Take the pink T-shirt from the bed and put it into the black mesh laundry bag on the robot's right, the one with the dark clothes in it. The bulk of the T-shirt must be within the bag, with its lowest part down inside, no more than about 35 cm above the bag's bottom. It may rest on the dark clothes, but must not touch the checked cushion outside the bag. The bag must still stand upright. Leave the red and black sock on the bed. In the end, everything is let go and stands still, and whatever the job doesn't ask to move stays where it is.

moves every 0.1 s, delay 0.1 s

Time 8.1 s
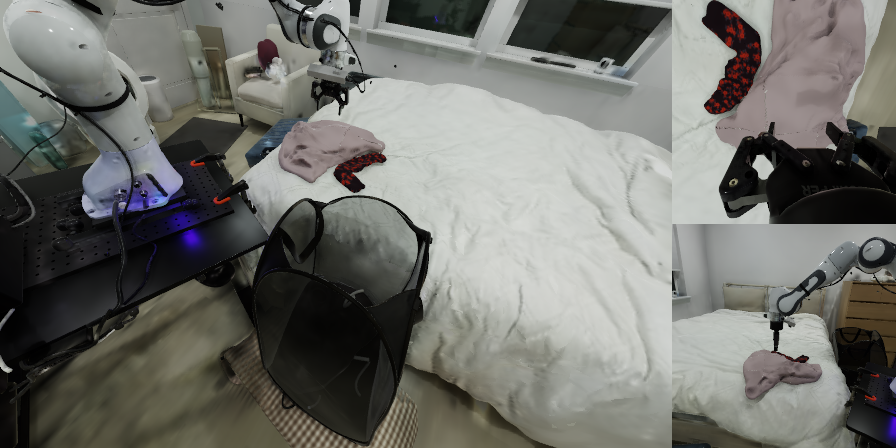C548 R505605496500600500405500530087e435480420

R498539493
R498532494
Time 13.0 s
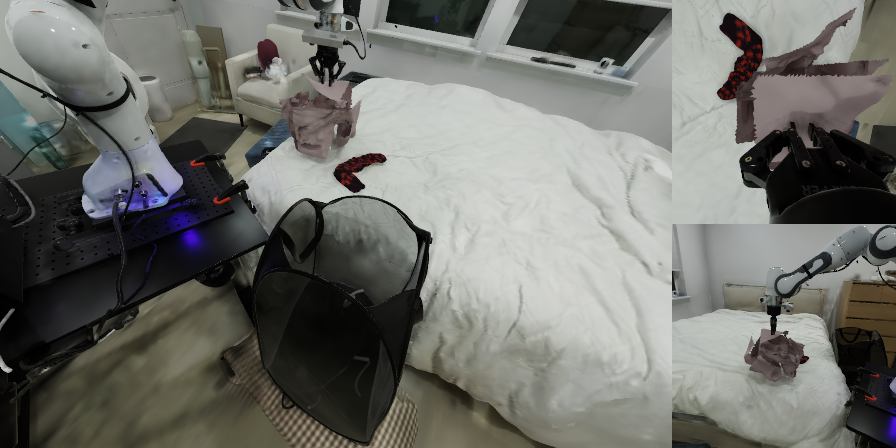C548 R501578502502600500404502528025e426471417

R493420479501513502490
R496428464501519502490
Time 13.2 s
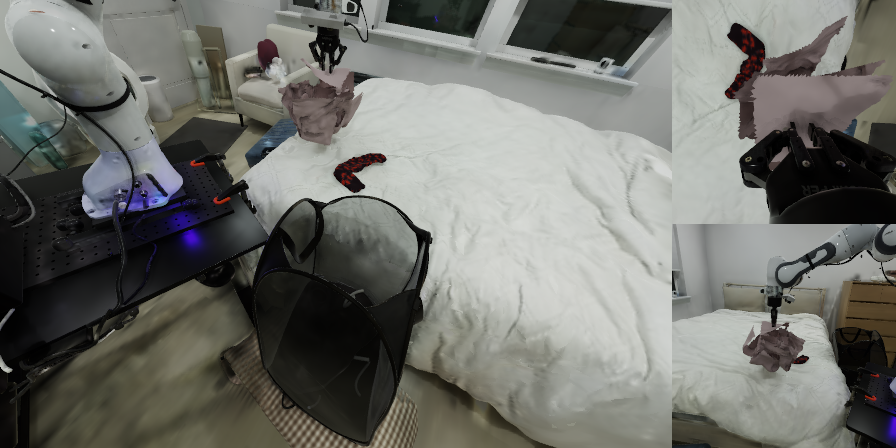C548 R501567501503600500405503531025e423467414

R498434452501523502490
R498448446501522502490
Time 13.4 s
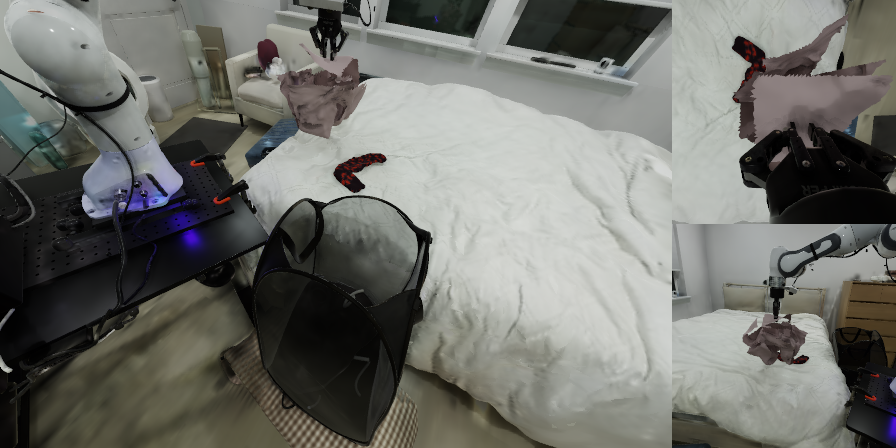C548 R502557497503600500408503539025e420464411

R496461445502520502490
R493471446502519502490
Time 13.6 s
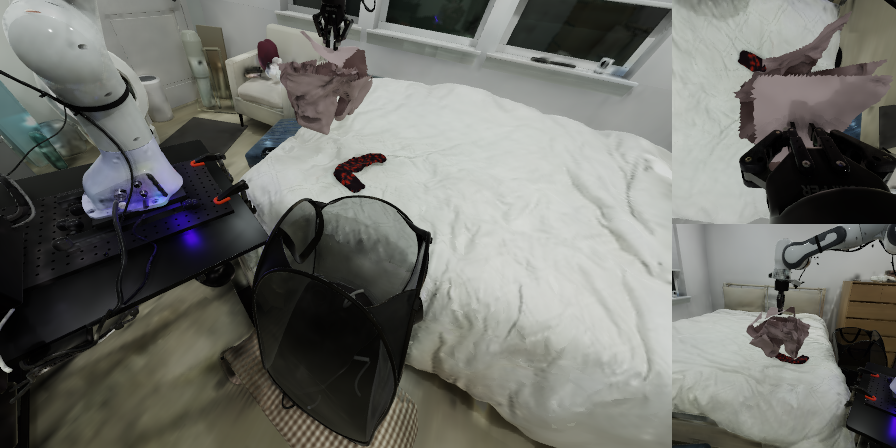C548 R504549490503600500413503548025e417461407

R489481461501514502490
R488484461501514502490
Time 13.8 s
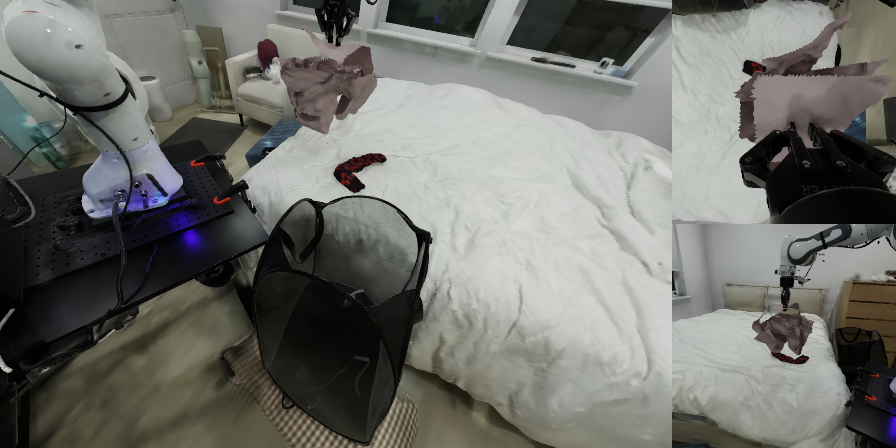C548 R505545483504600500417503555025e414459404

R488485459501515502490
R490484452502516502490
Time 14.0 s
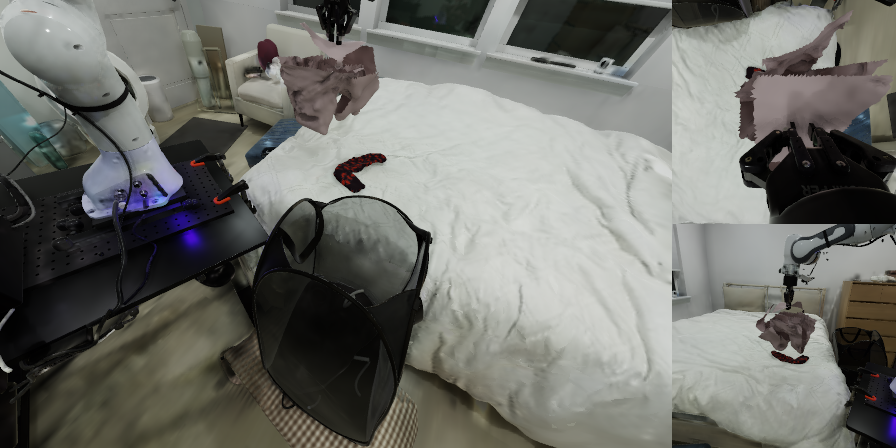C548 R506544478504600500420503560025e412457402

R489485461502513502490
R490484459502513502490
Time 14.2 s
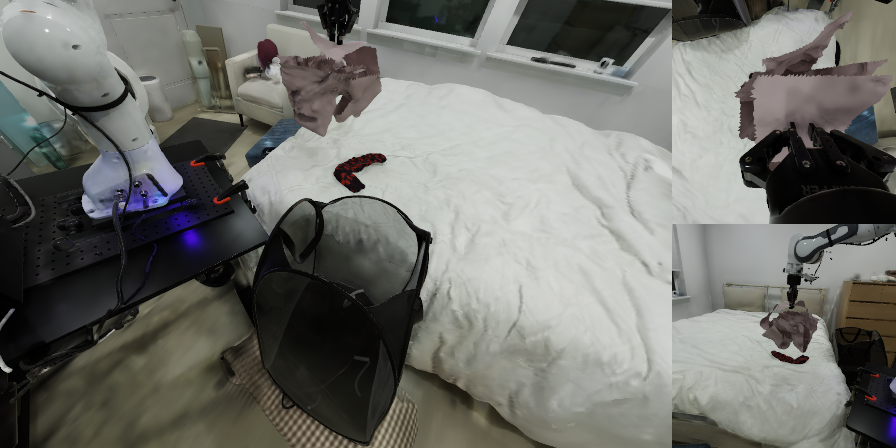C548 R506542472504600500425503566025e410456399

R489484458502514501490
R490484453502516501490
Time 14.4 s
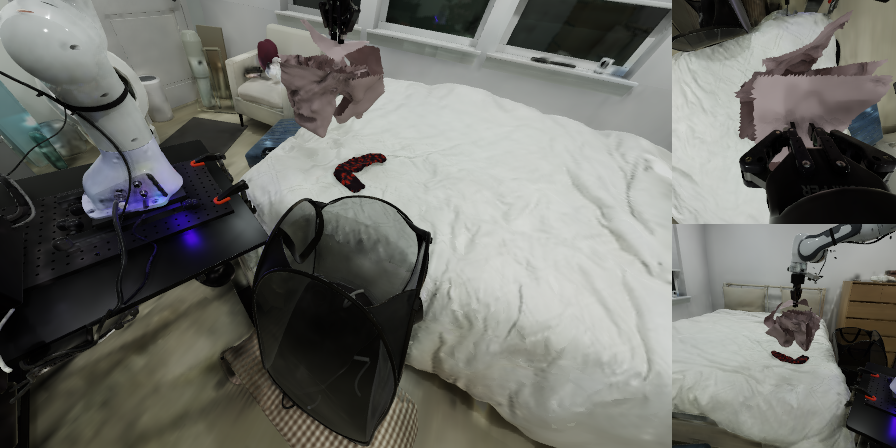C548 R507541467504600500428503570025e408455397

R489487463502513502490
R489486461502513502490
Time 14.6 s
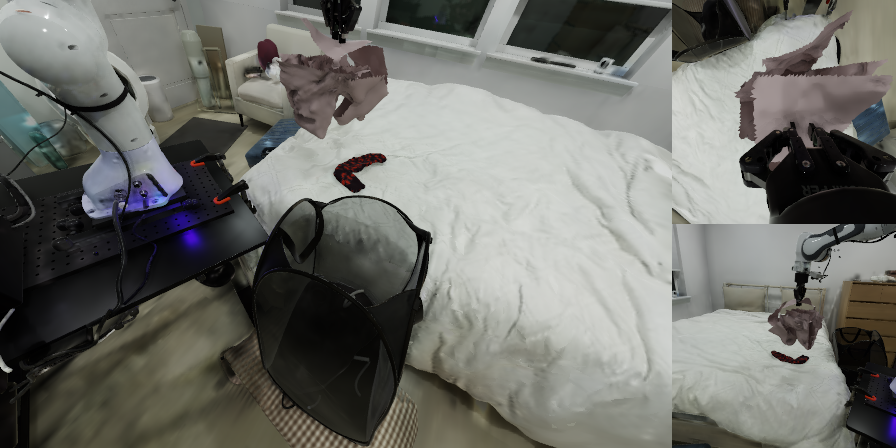C548 R508539461504600500433503574025e406454395

R489486460503514501490
R491485455503516501490
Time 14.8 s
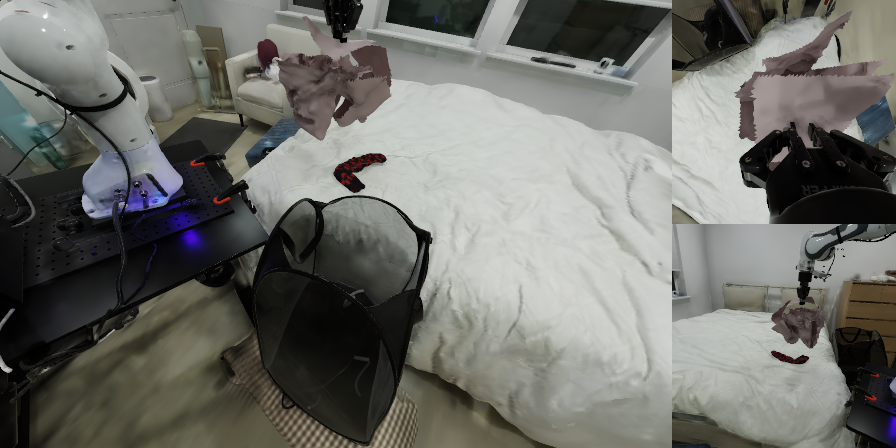C548 R508538456504600500437503578025e404453393

R489487464503513501490
R490486463503513501490
